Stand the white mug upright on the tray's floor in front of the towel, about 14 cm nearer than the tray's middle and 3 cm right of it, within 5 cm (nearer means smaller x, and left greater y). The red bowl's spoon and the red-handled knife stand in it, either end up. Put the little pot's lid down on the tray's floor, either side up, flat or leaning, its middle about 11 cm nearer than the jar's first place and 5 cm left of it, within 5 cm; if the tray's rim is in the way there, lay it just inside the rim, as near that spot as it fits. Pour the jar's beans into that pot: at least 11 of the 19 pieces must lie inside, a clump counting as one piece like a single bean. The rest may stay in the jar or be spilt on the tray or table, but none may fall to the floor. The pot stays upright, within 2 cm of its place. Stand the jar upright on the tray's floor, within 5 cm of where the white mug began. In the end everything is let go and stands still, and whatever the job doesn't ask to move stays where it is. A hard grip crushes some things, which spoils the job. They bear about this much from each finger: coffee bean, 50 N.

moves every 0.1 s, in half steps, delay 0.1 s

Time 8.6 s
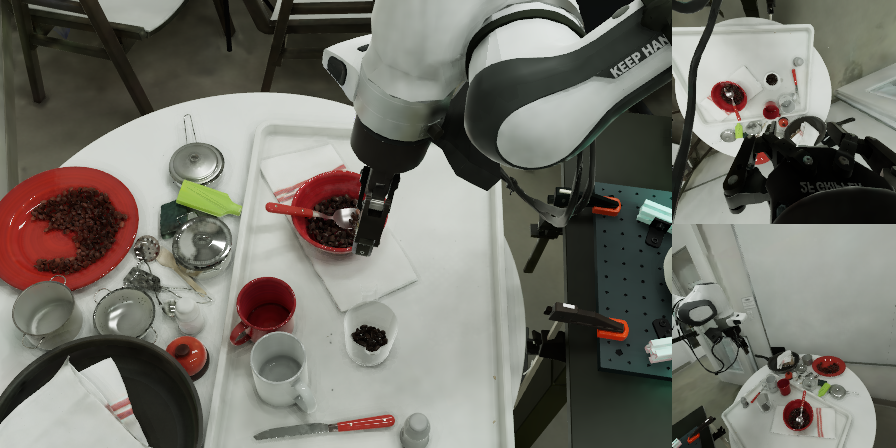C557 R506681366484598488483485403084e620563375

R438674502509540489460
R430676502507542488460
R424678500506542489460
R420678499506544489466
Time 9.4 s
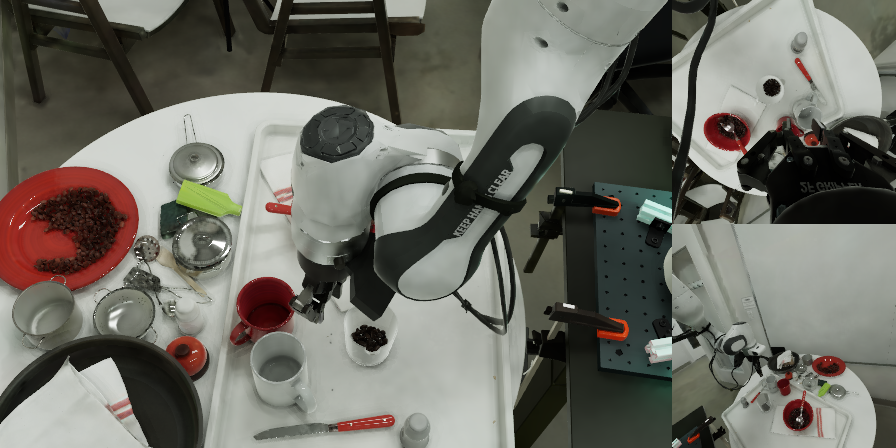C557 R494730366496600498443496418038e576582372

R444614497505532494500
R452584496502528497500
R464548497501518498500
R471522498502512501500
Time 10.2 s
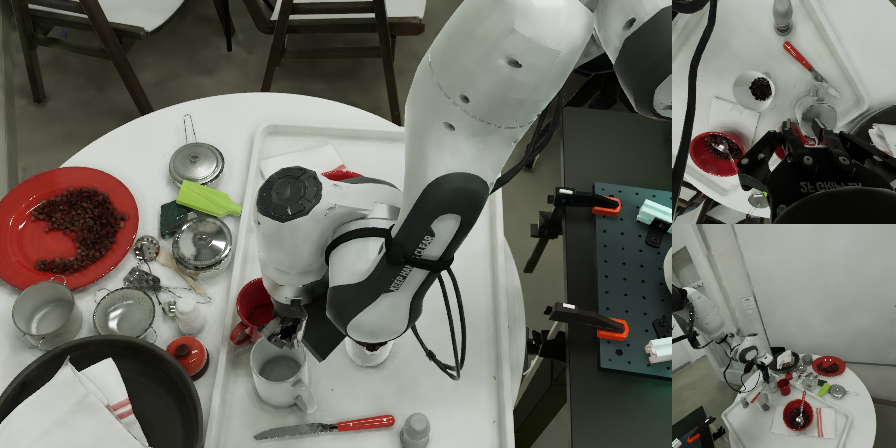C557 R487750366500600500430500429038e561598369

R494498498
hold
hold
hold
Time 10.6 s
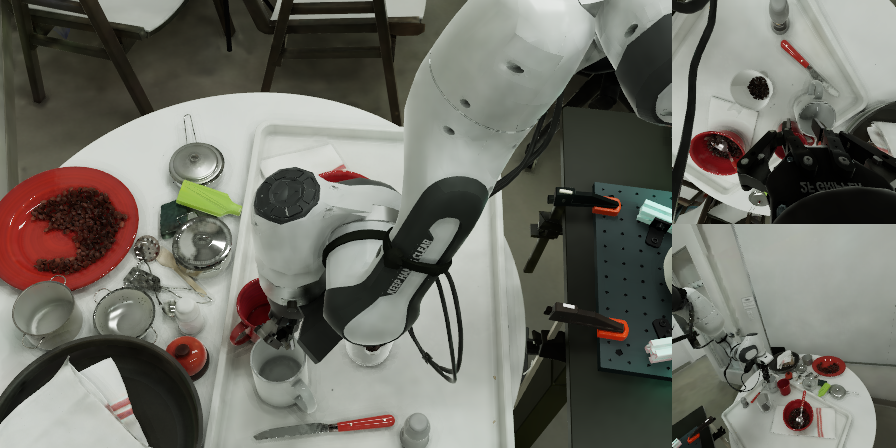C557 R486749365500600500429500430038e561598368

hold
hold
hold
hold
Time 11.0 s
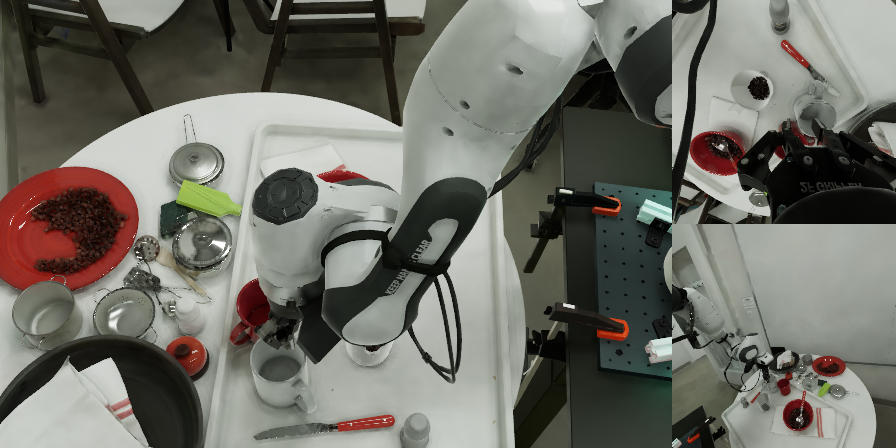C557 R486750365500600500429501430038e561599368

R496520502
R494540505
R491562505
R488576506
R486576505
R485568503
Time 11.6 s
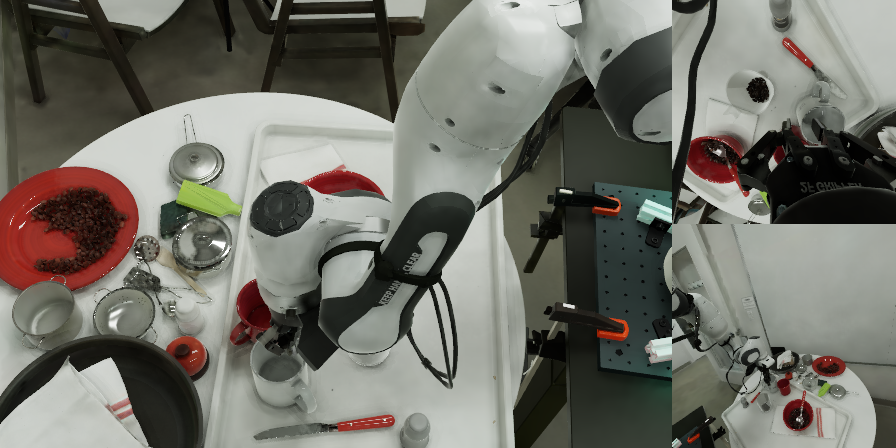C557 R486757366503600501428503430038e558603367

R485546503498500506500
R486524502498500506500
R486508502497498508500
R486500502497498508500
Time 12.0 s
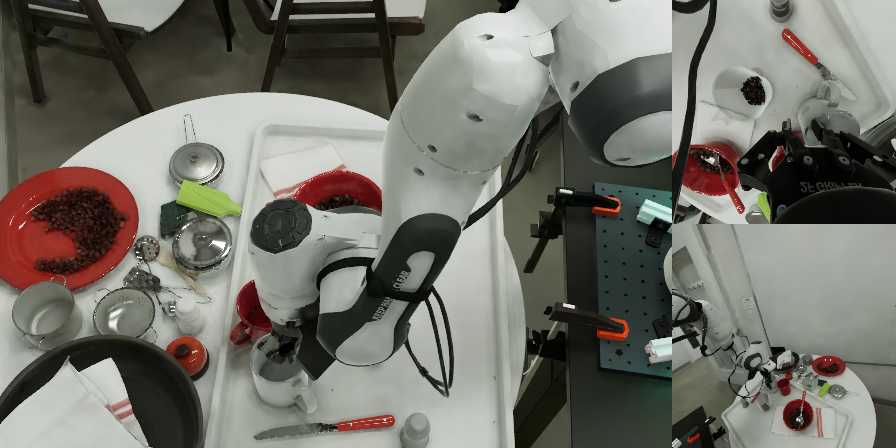C557 R486764366503600501428503430038e555609367

R489498501498498506500
R492500501498498506500
R494500501
hold
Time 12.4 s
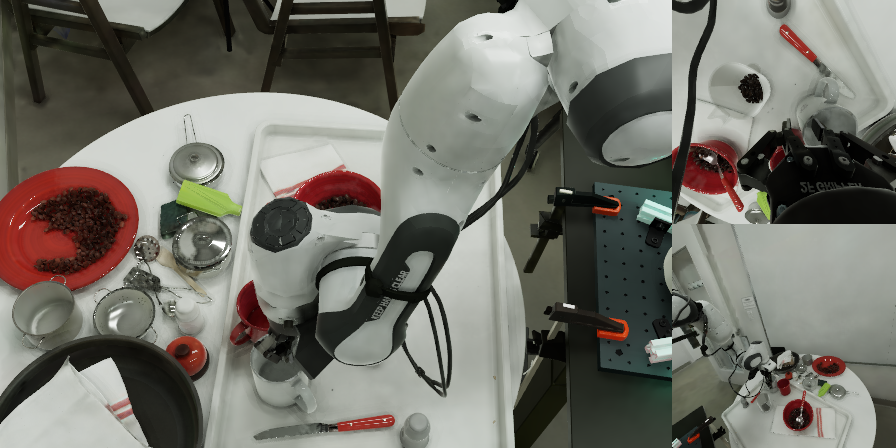C557 R485764366501600501428502431038e555609367

hold
R504502498
R504500498
R504500498
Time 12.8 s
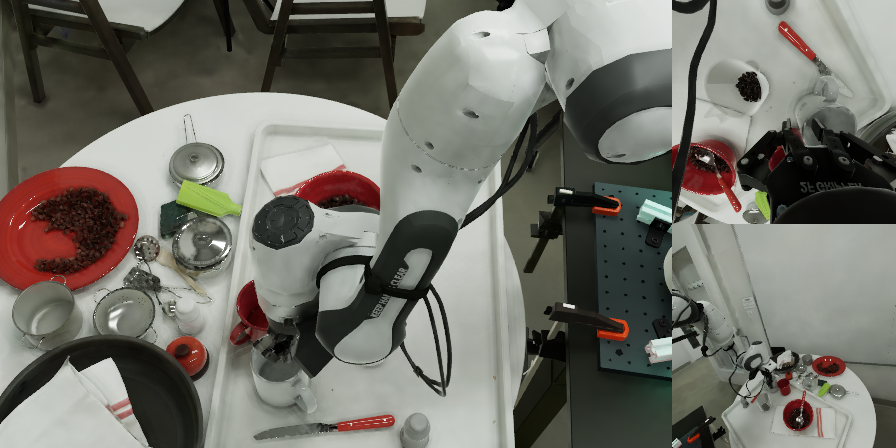C557 R484764366500600500429500430038e555609368

R504498498
hold
hold
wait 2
R500496500500500500462
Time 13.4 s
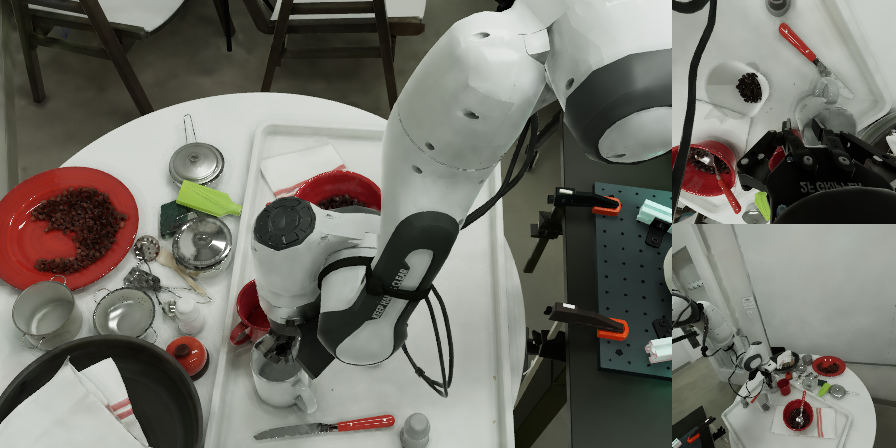C557 R485764366500600500429500430038e555609368

R500496500500500500462
R500496500500500500464
R500496500500500500473
R500496500500500500482
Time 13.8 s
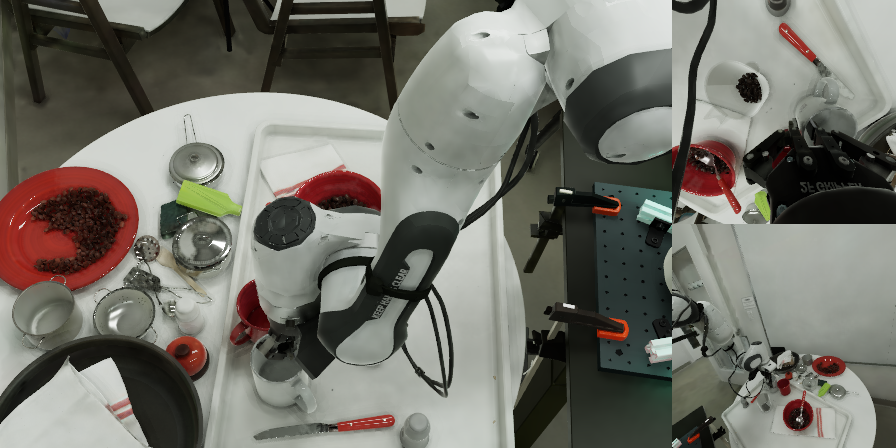C557 R485764366500600500429500430013e555609368

R500496500500500500492
R502498501500500500493
R502498501500500500493
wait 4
R502476501500498500493
R499454502500496500493
R499408502500490500493
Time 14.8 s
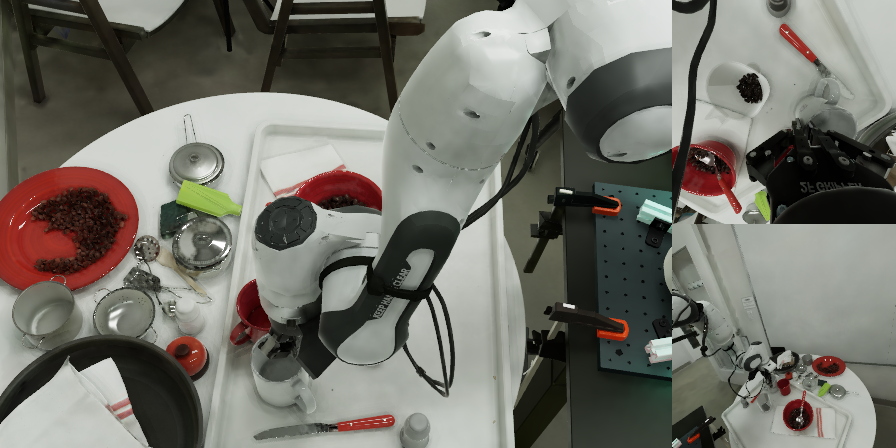C557 R485764366500600500429500430008e555608368

R499370502500484500493
R510332510500476497493
R522308520501470496493
R547308547502462497493
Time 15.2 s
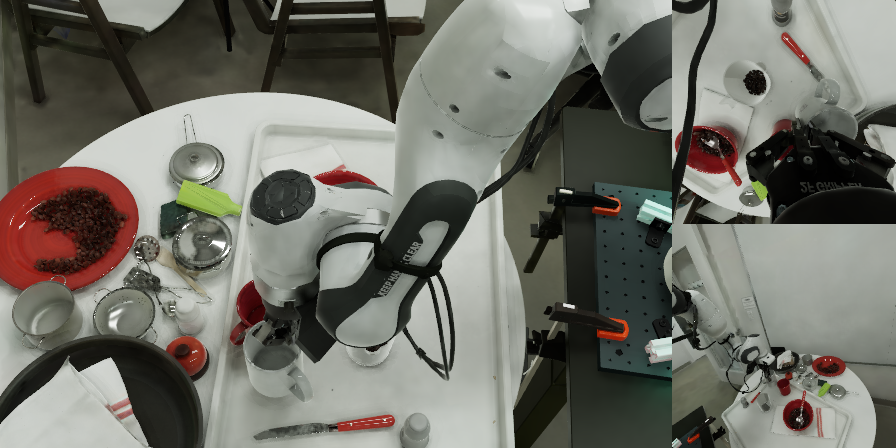C557 R483748366498600499435498424008e561598369

R569316568502454497493
R600368600504448495493
R624412621504444495493
R634474631502446497493
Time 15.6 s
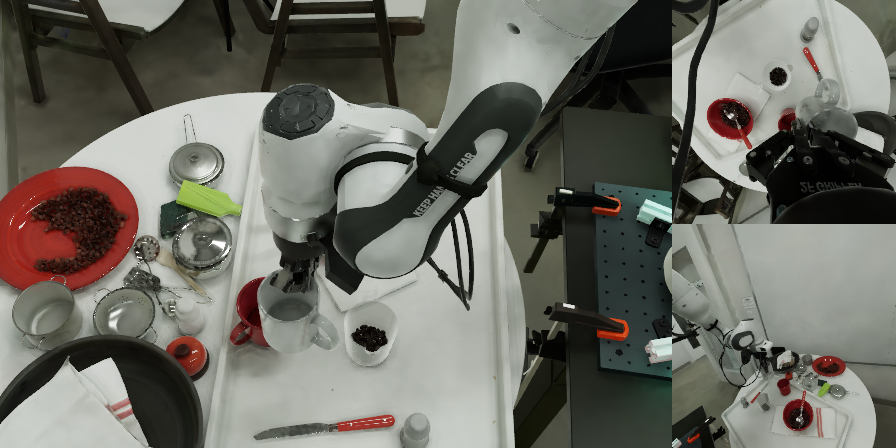C557 R490725376499600499453499412008e576581375

R634518631502448497493
R623552626500450500493
R609570620502454501493
R600580616500456503493
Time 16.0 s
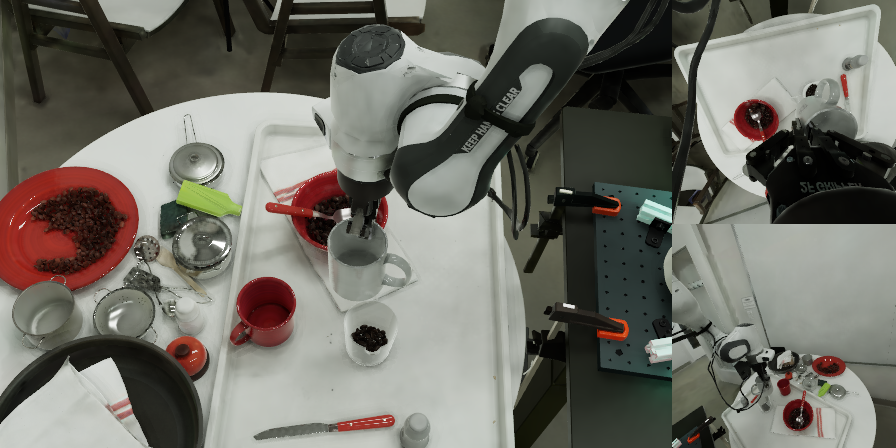C557 R512727396501600499477500403008e584575383

R591586614502456504493
R586596615500454503493
R583602615500454503493
R569602604500456503493
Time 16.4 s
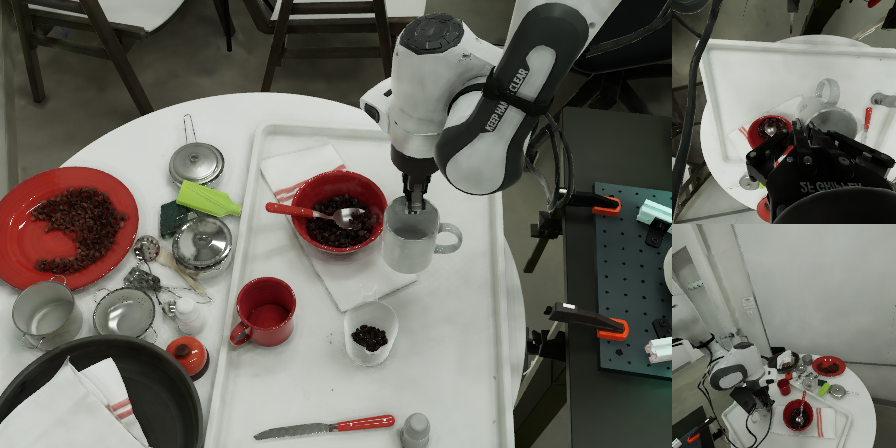C557 R529739413501600500498500400008e583578393

R556600594500458503493
R531586567500462503493
R513572545500468503493
R491550528500478503493
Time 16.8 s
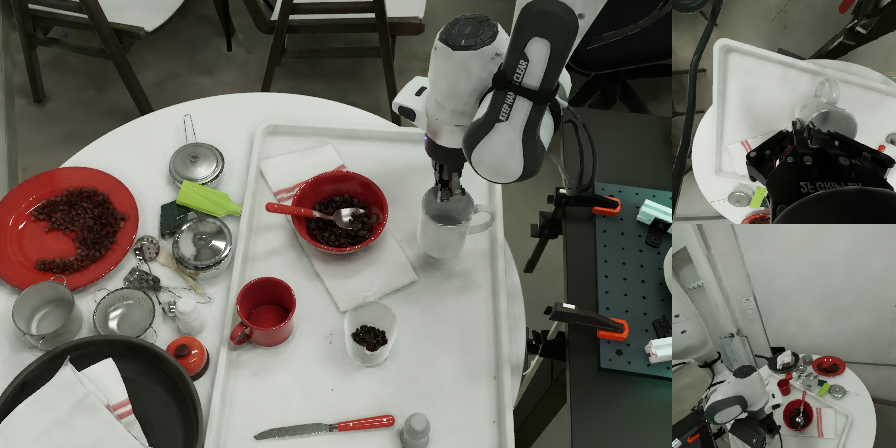C557 R542751426502600499518499402008e579586405

R478530518500486503493
R473518515502492504493
R473512515
R476510514
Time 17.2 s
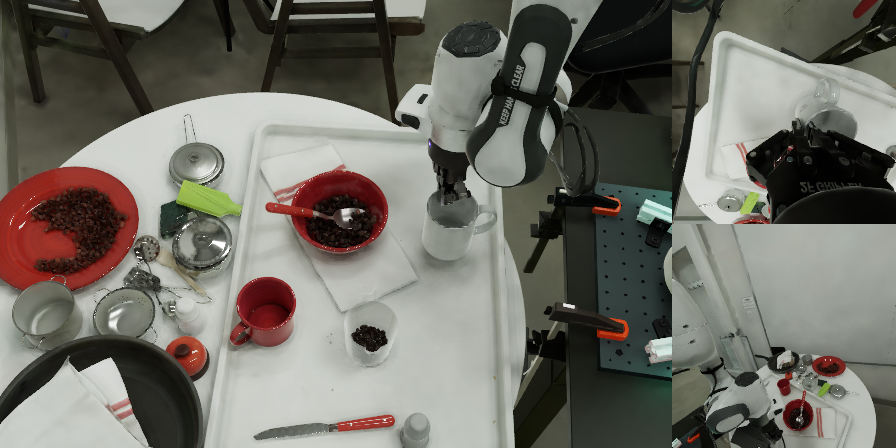C557 R543755427501600499524499403008e577589408

R477510513
R481510511
R488510509
R495506506
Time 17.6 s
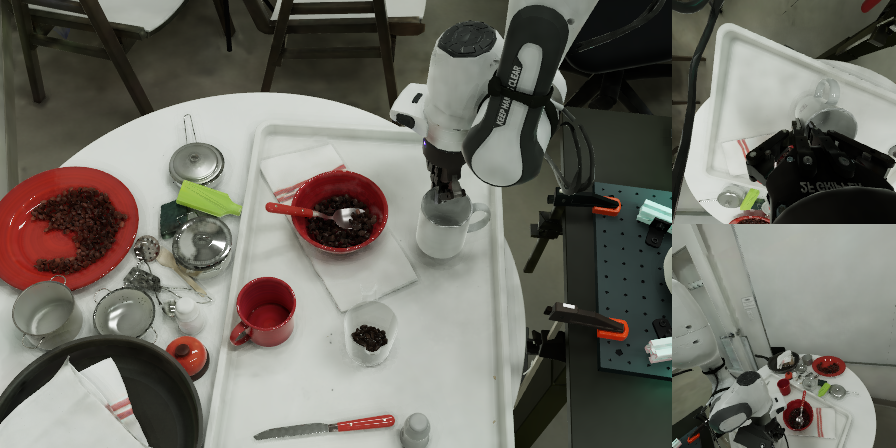C557 R540756428500600500526500403008e577590409

hold
hold
hold
R501496496
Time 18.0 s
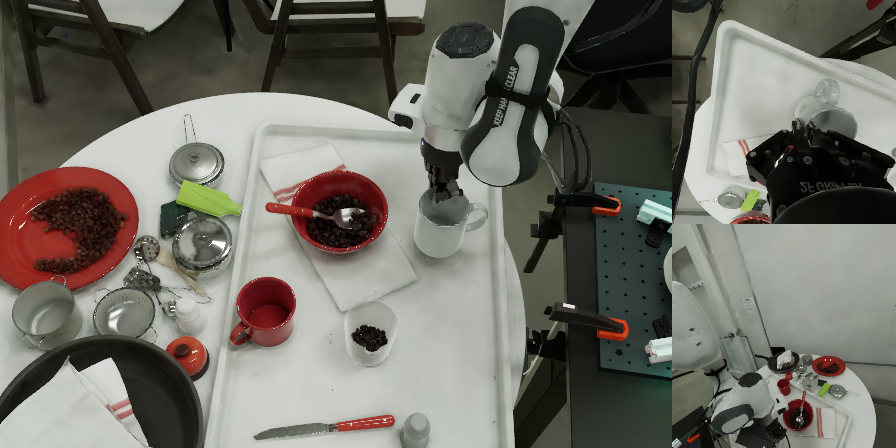C557 R540757429500600500526500403008e576591410

R501496496
R501496496
R501496496
R501496496
R501496496
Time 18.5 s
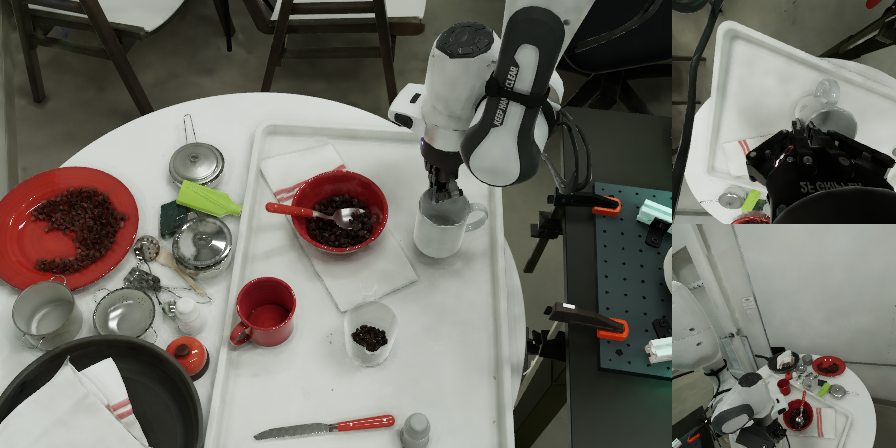C557 R540757429500600500525500403008e576591410

R502496497
R501496498
R501496498
R501512498
R501528498
R501542498
R501556498
R499550502
R496540505
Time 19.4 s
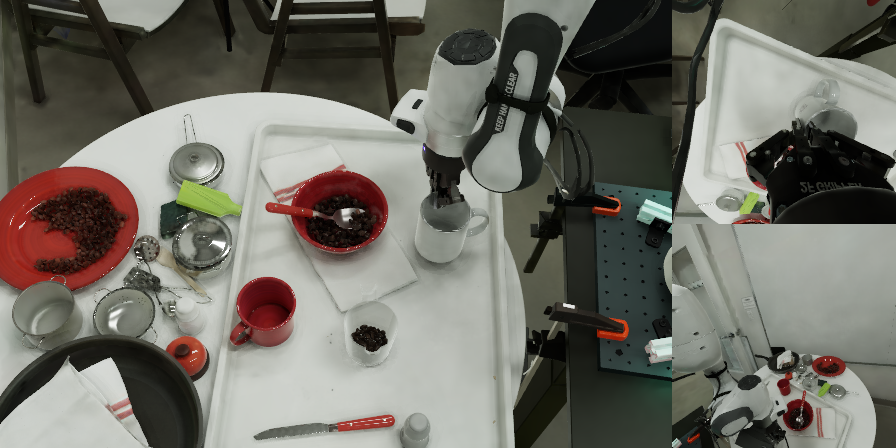C557 R541760428499600500525500403008e575593410

R493526509
R493518509
R493514509
R494514508
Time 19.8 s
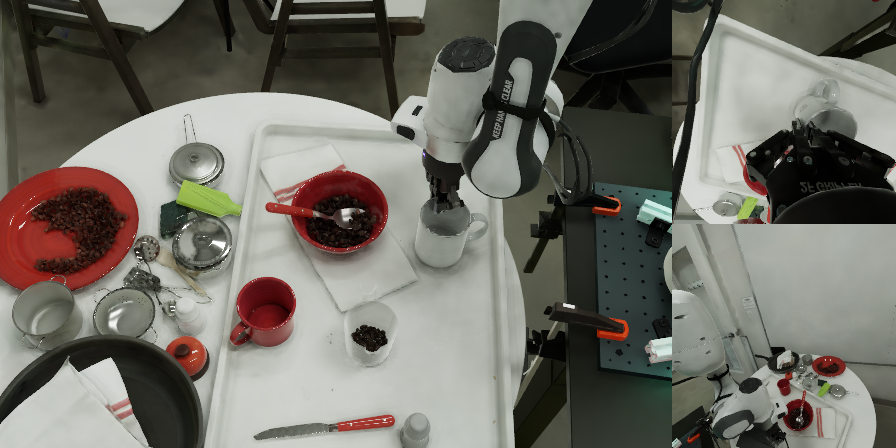C557 R541762428499600499525499403008e573596411

R495514506
R498512506
R499508504
hold
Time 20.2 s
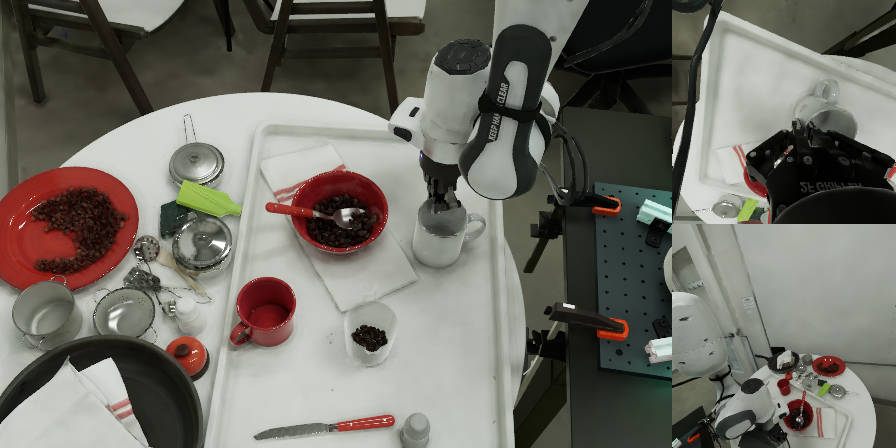C557 R540764429500600500525500403008e572597411

hold
hold
hold
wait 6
R501496498500500500525
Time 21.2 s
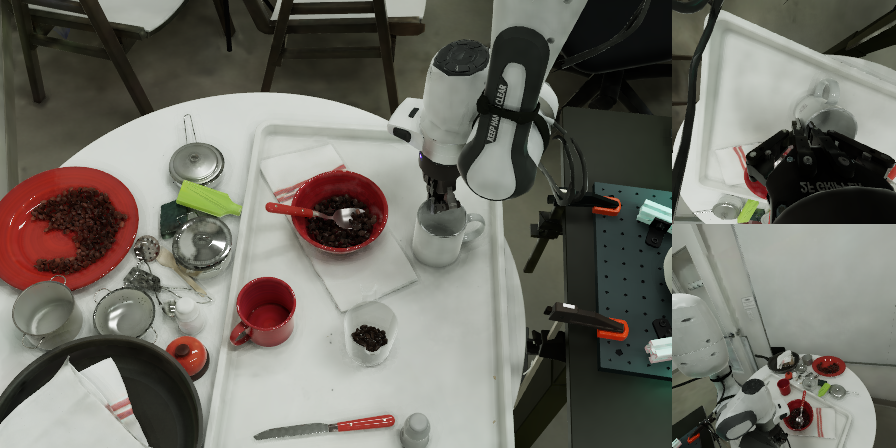C557 R540764429500600500525500403008e571598412

R501496498500500500525
R501494498498500499524
R502494497498500499515
R502476497498500499507
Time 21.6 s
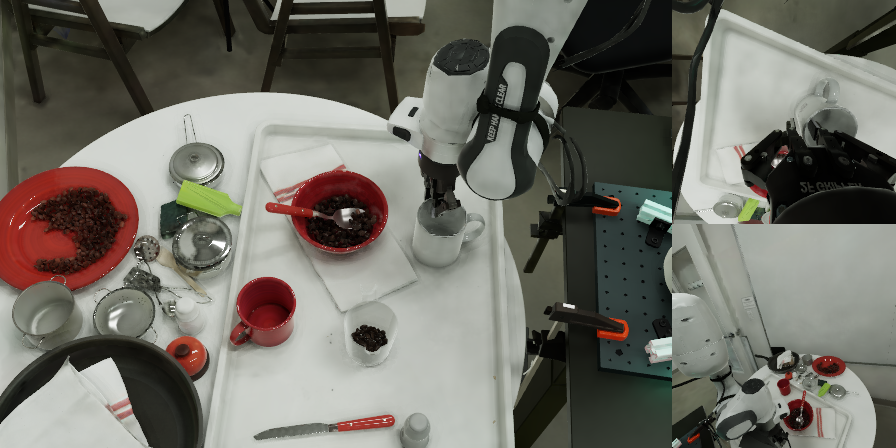C557 R539764429499600500525501403029e572597411

R505458496
R499420494500502490500
R496386492501502483500
R447384487504502472500
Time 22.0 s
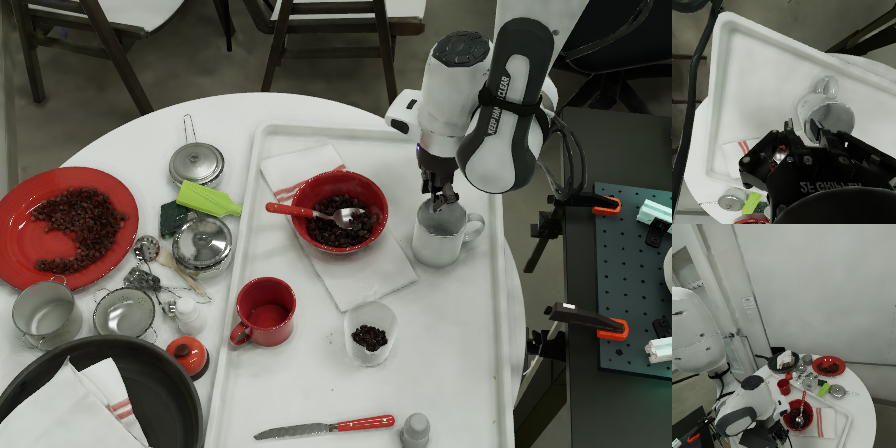C557 R538759430500600501525501403032e574594409

R402392482506502466500
R359428479507502465506
R337464482506502466506
R328502490506504469505
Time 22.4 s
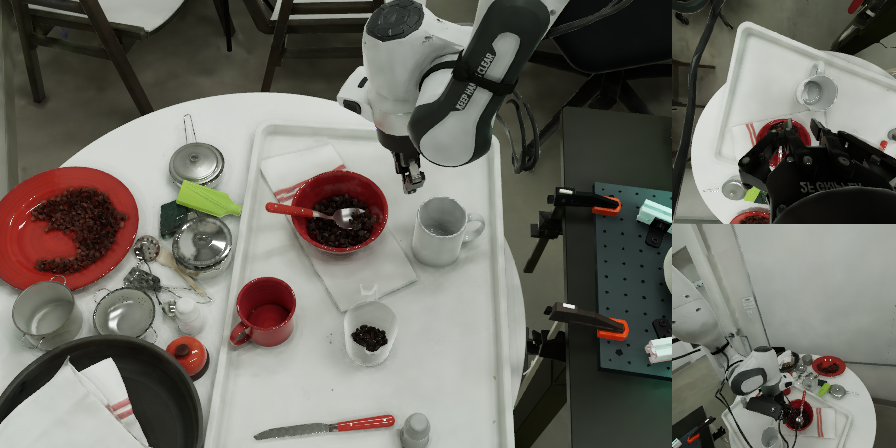C557 R523742427513599504525501403036e576585397

R328530500505504471500
R325550506505504471500
R323562507503504470500
R334568505503506470500
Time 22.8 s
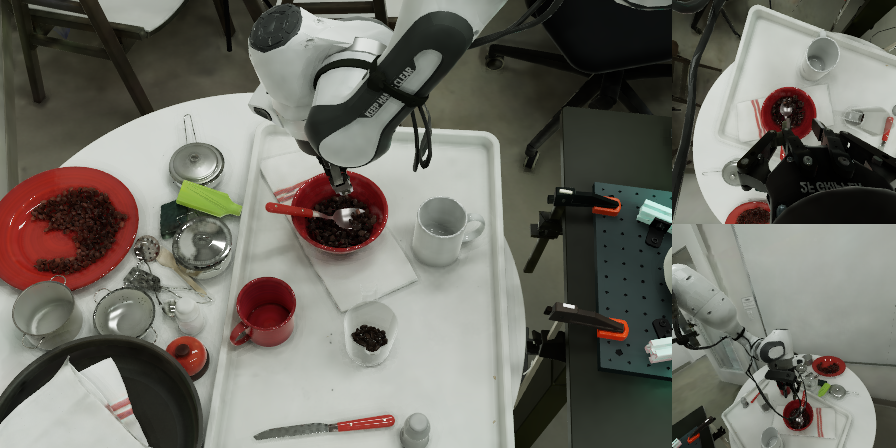C557 R499739425524597508525502403038e565596393

R345570504503506470500
R378572504504504472500
R396564510504504478500
R416542513501504488500
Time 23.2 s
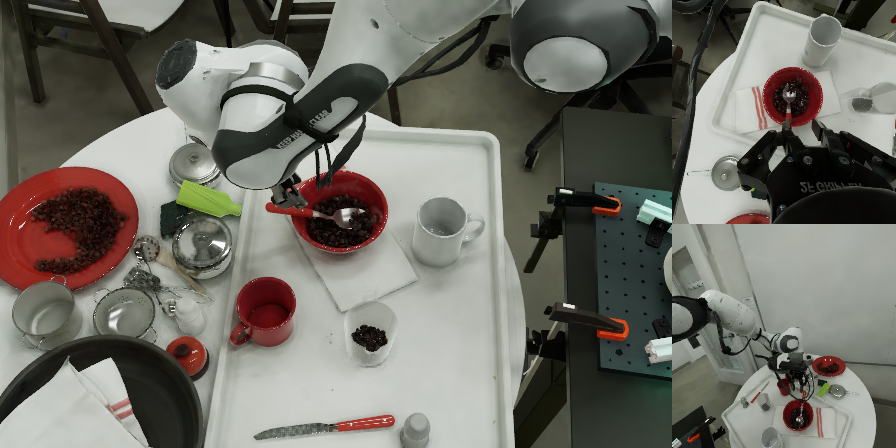C557 R483747424540591509523500403038e553617392

R439522516501504496500
R470514512
R491514508498504496500
R502516504496502495500
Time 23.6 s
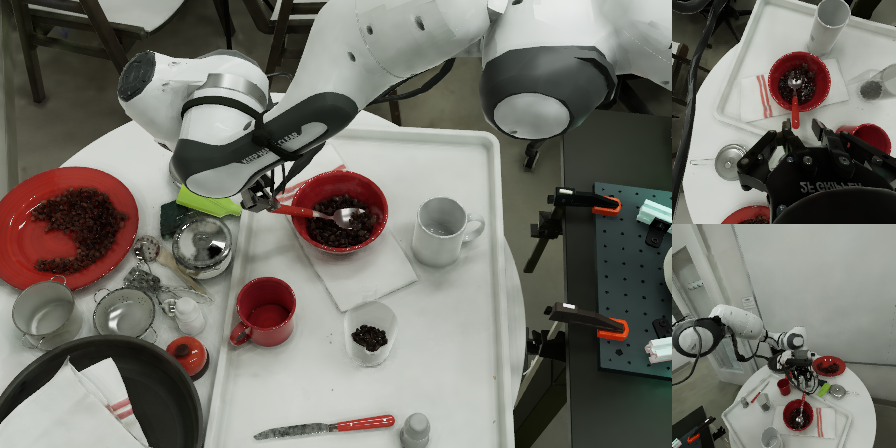C557 R473749425540591511523502403038e549632392

R508516503496502495500
R505516504
R500510503
R498502503
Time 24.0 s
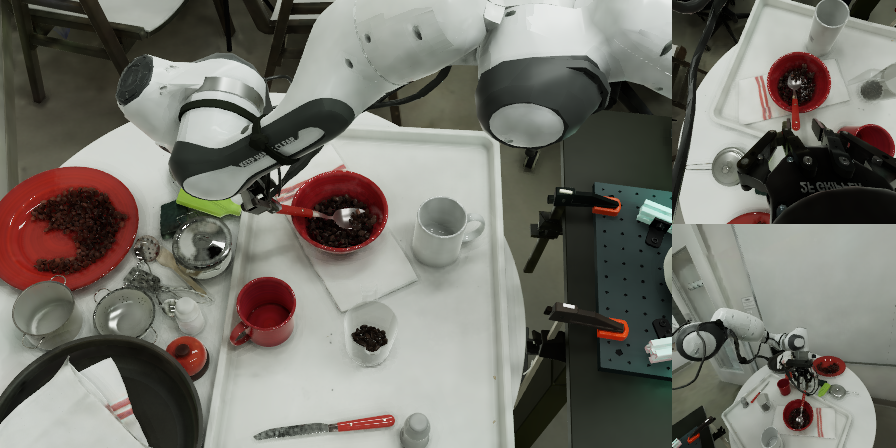C557 R474751425543590511522501402038e549635392

R498496503
R499494502
R500494500
R503496500
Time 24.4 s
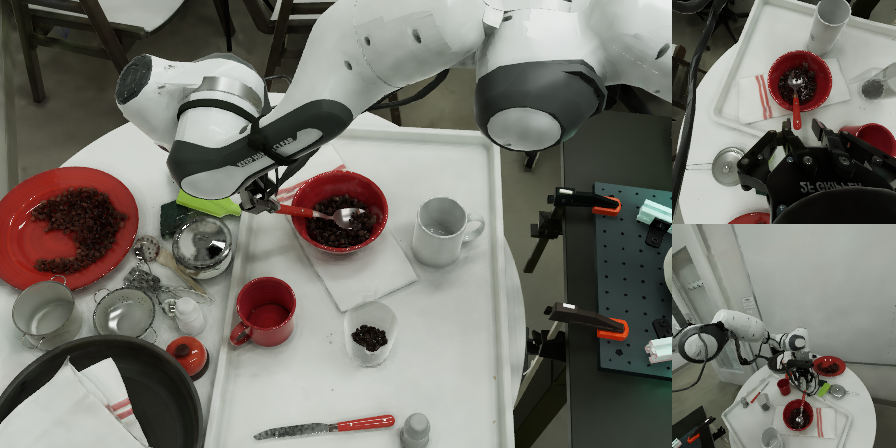C557 R474751426543590510522501402038e549636392

R504498498
R502498497
R502498497
R502498497
R502498497
R506512499498504499500
R509528502498506499500
R514546505500508500500
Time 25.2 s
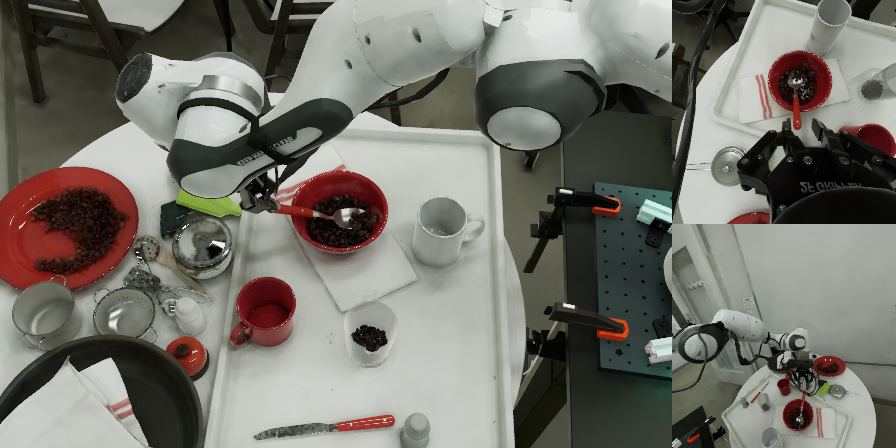C557 R474752426543590510522500402038e549637393

R514562508500508500500
R509562507502506501500
R501560506503504502500
R492544504504504505500
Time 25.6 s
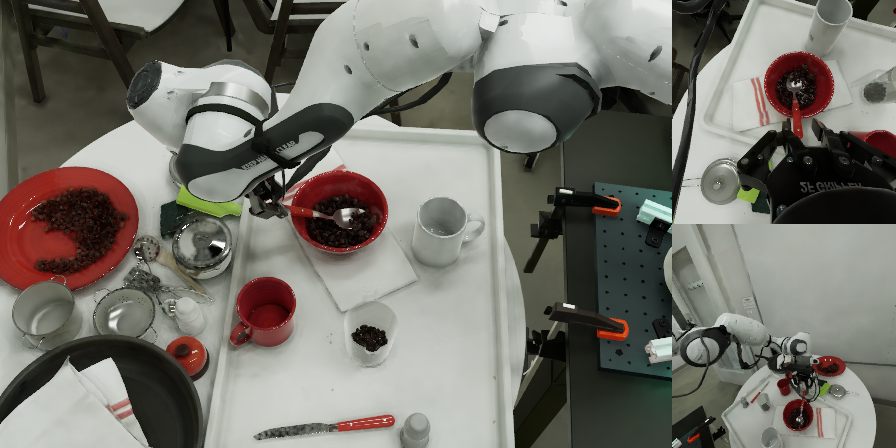C557 R478757426545589507520498402038e549639394

R485530503505504506500
R482518504505504506500
R479512504505504506500
R481512505505502506500
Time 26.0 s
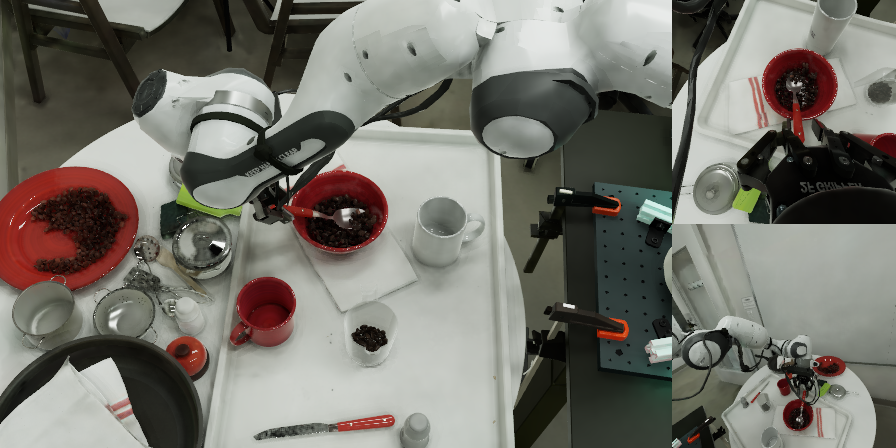C557 R479760426546589507520498402038e549641394

R482514504504502505500
R488514503504502505500
R490512503
R496508502
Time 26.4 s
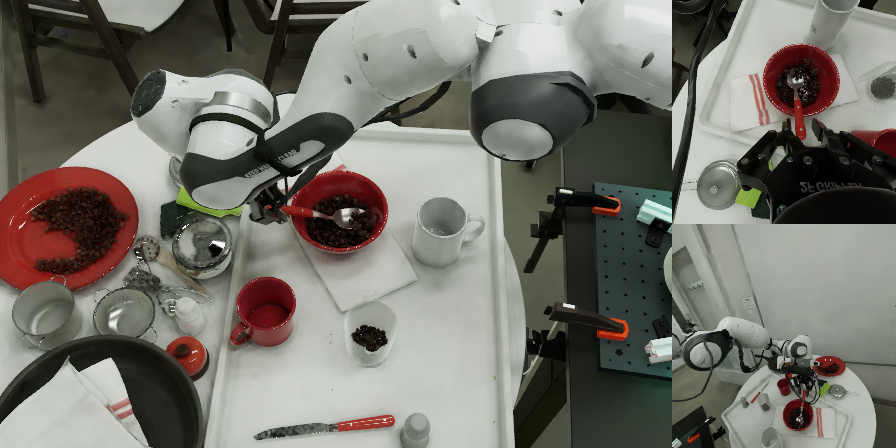C557 R477761426544590508519499402038e549642394

hold
hold
R499496502
R502496501
hold
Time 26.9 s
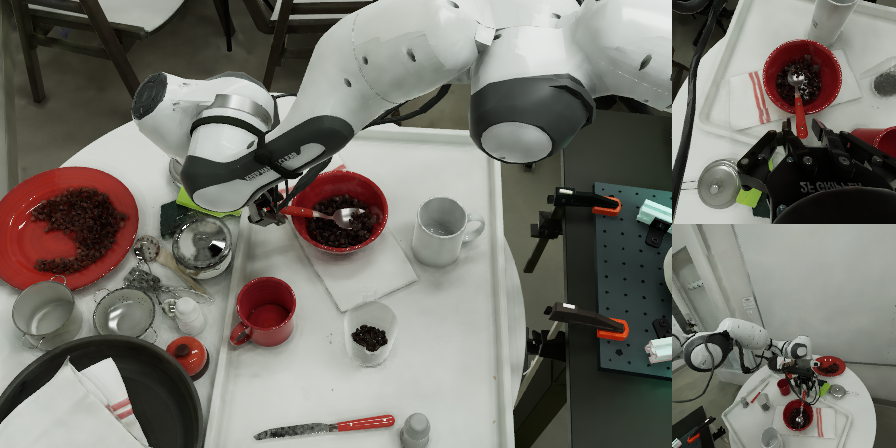C557 R476762427543590508519500402038e549643394

hold
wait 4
R503498502501500498462
R504498501501500498462
R503498502501500498464
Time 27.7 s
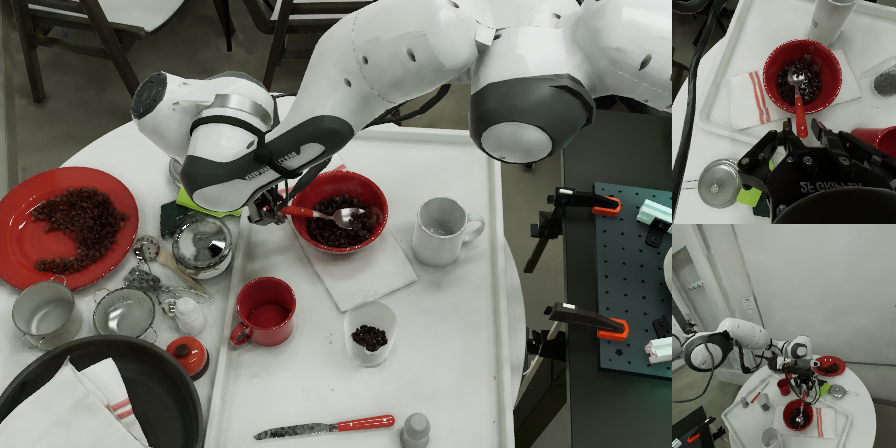C557 R476762427543590508519500402032e549643394

R503498500500500500473
R503498500500500500482
R503498500498500499483
R503498500498500499483
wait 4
R503476500499506502490
R503454500499512504490
R508410499498526509490
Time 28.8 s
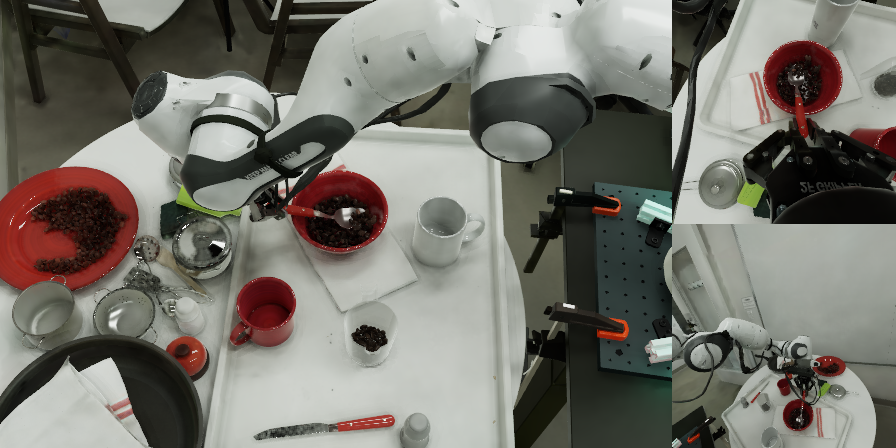C557 R476762427543590508518500402018e549642394

R511372496496536515490
R526340492497552523490
R545320491498564529490
R579318490501578531490
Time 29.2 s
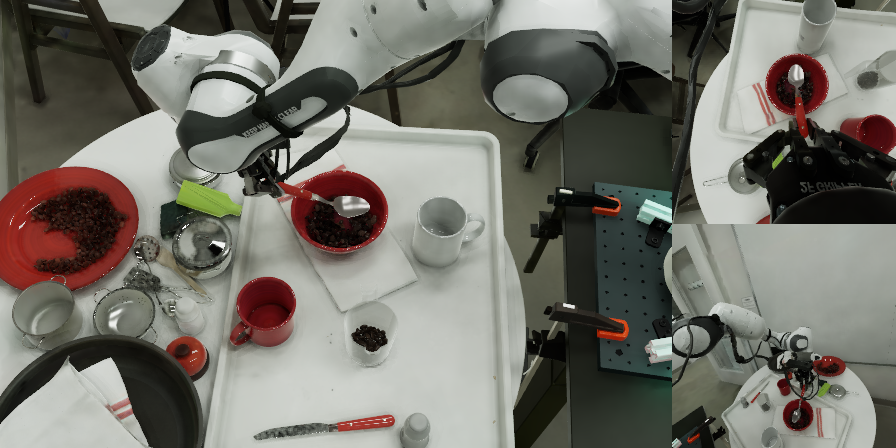C557 R476746429538593502501501400018e552626395

R609324491504588534490
R653356489509598535490
R699396482510604533490
R752460472512608527490
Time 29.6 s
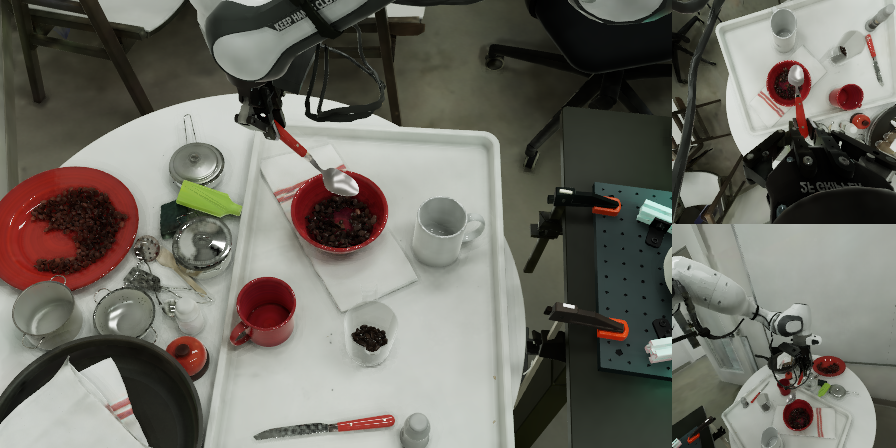C557 R477715434514599496460502408018e566596395

R800520459511610519490
R826564452514614511490
R832582446517612508490
R779582438510584500490
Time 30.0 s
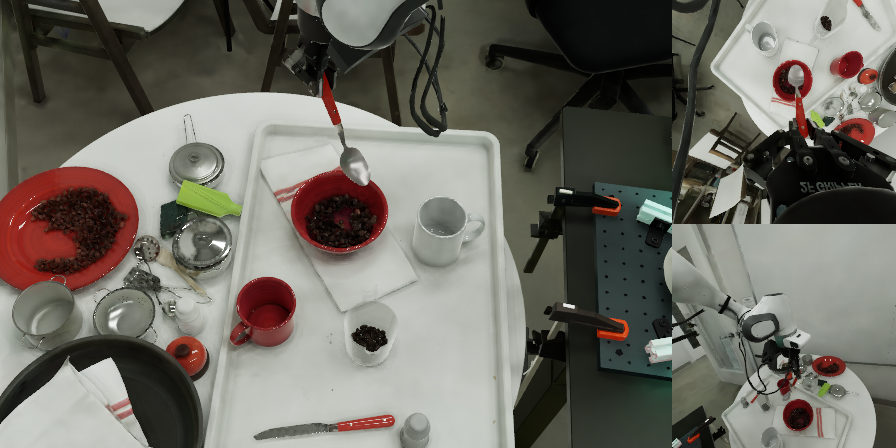C557 R499704440494600506420499440018e588575390

R737574433509572502490
R670542454515570509490
R596514484520560513490
R554506496517552513490
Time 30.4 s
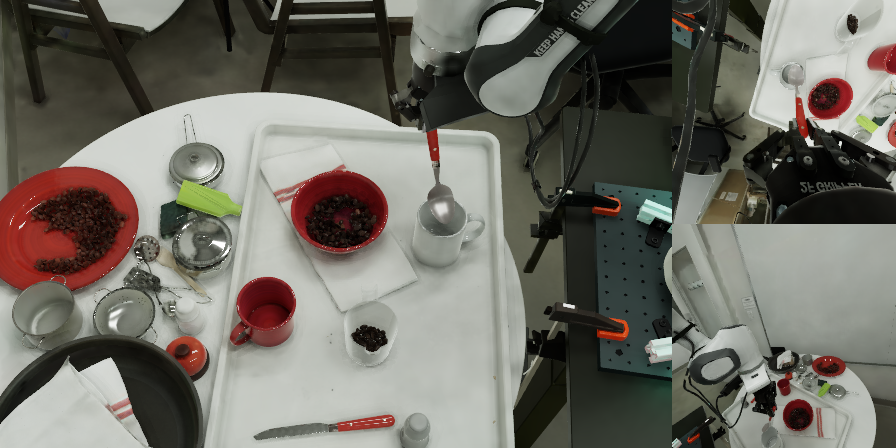C557 R536716433501599515404505474018e602567387

R520498500510534513490
R496494505507520511490
R484490508504510508490
R480488510502506507490
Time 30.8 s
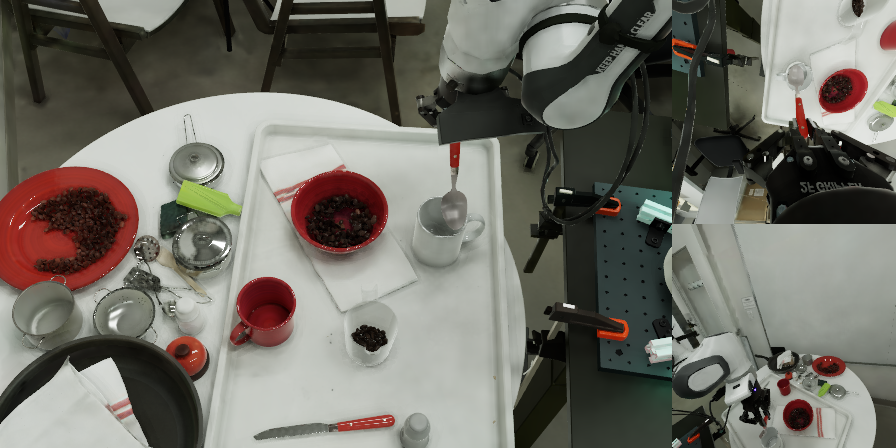C557 R543718432501598520401503490018e606566387

R480488510502504507490
R481488511502504507490
R483490509501502506490
R488492509
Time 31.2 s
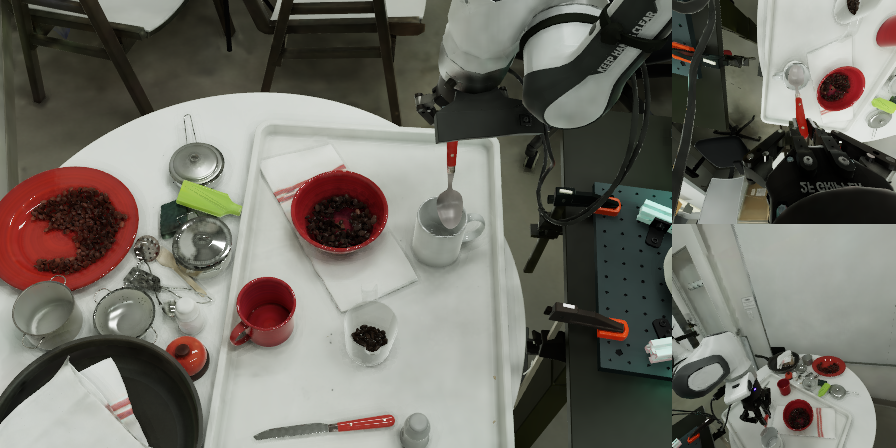C557 R542717432499598520400501492018e606566387

R492496507
R495500504
hold
hold
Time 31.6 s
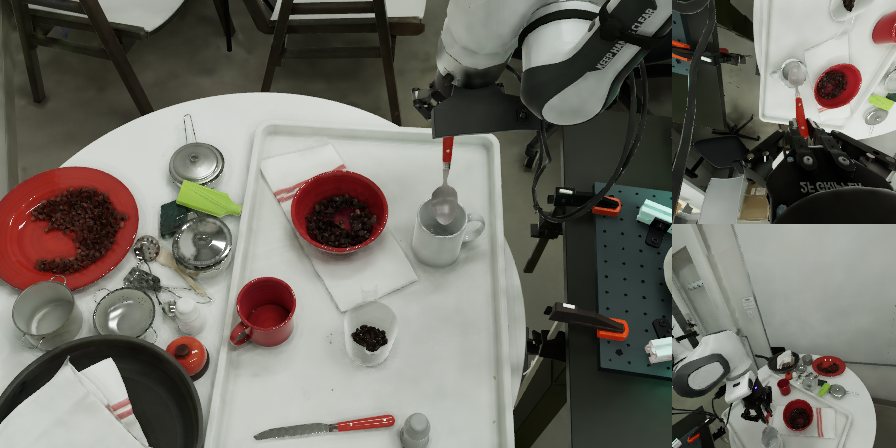C557 R540716433498598521400500492018e607566387

hold
hold
hold
hold
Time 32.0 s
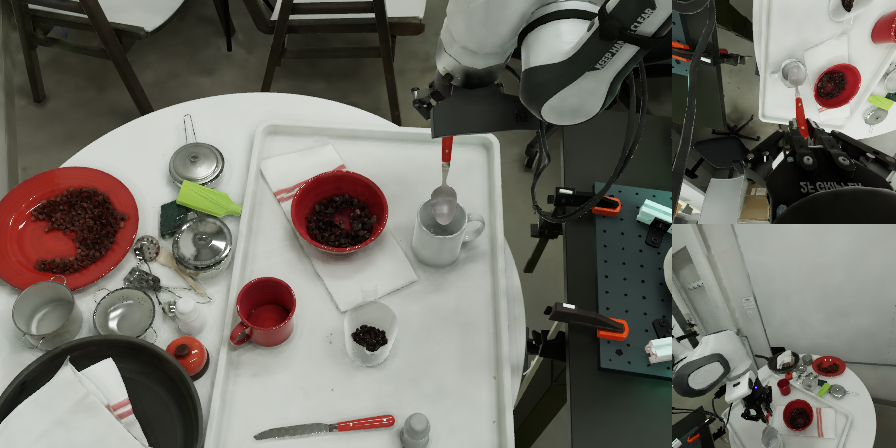C557 R540716433498598520400499493018e607566387

hold
hold
hold
R500524503
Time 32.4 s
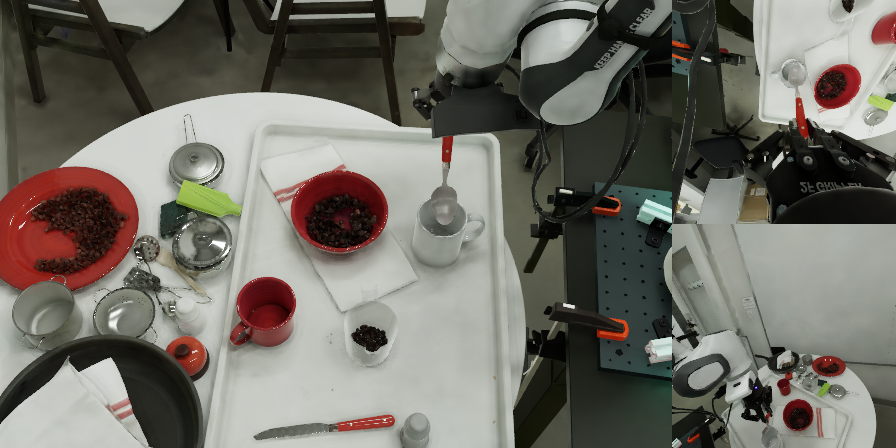C557 R540716433498598520400500492018e606566387

R499546502
R500576503
R500598503
R499612504
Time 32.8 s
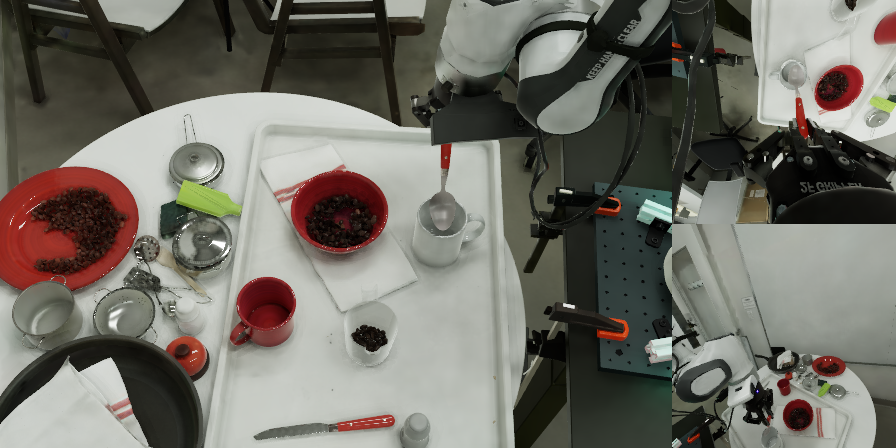C557 R540721433497598520400499492018e600569388

R498618506
R497606510
R497590510
R497558510
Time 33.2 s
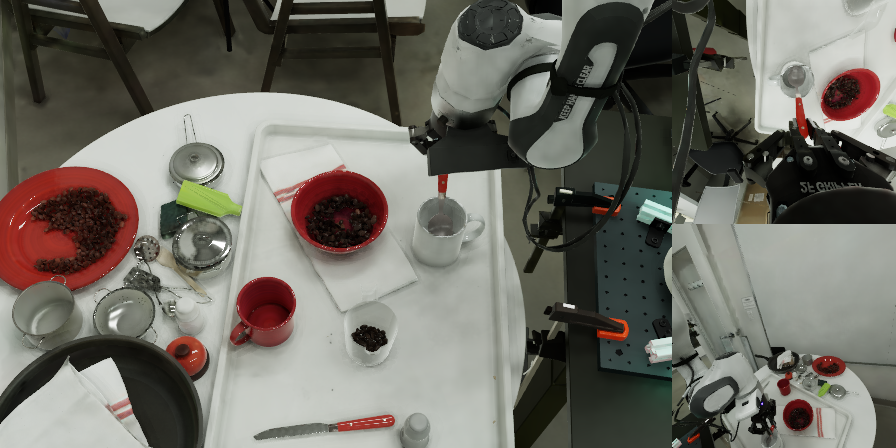C557 R541736432498598520400500492018e584577388

R494532508
R494512505
R493502502
hold
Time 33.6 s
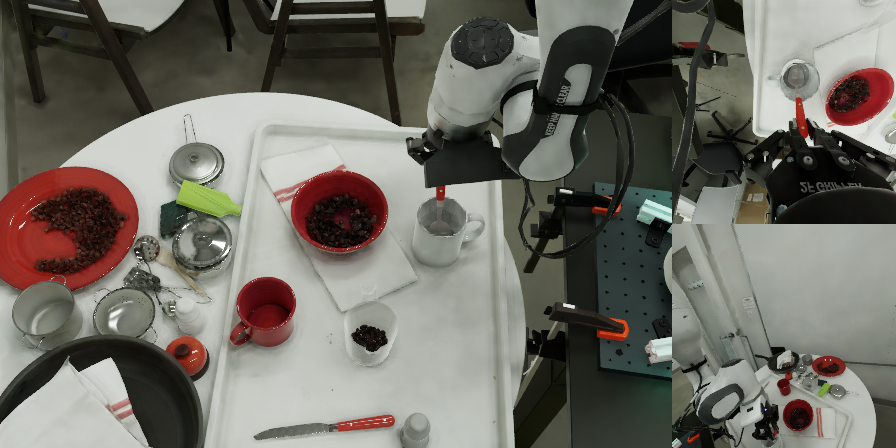C557 R540742434499598521400501491018e577582389

hold
hold
hold
hold
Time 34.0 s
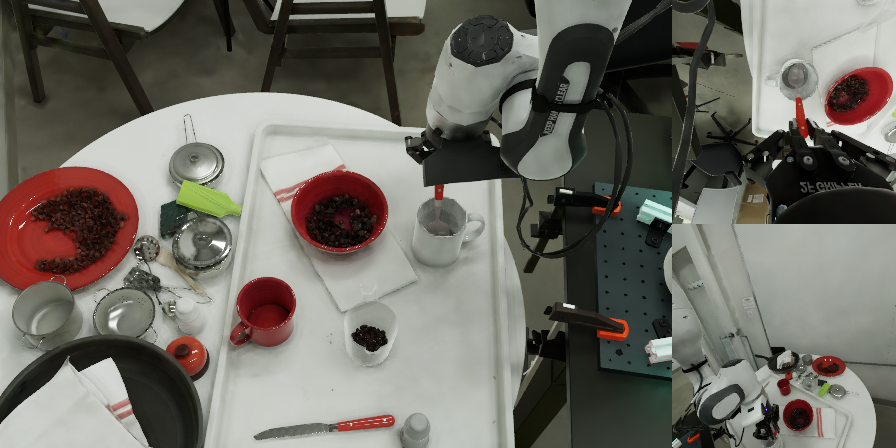C557 R540742434499598521400500491018e577582390

hold
hold
hold
hold
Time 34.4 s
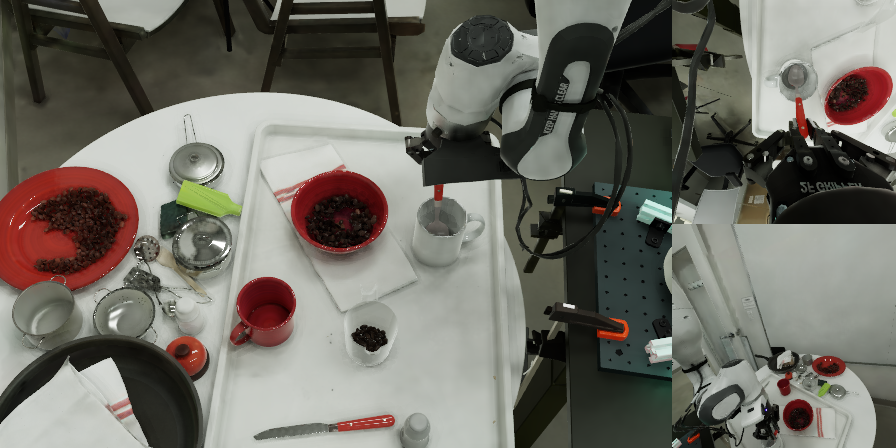C557 R540742434498598520400500492018e577582390

hold
R501496498500500500529
R501496498500498500529
R501496498500498500528
